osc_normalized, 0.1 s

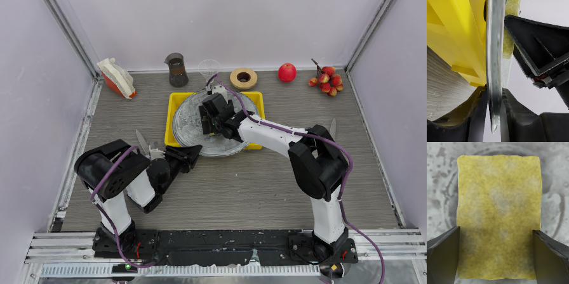R 406 35 83, 70 23 -68, 29 -96 -2, 65. L 301 99 78, 90 -39 -19, 20 -1 98, 9. Camera -115 2 853, 50 5 -87, 5 -100 -3

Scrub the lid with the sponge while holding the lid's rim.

[0.000, -0.044, 0.009, -0.029, -0.005, 0.009, 0.44, 0.006, 0.012, -0.002, 0.004, 0.002, 0.018, 1.00]
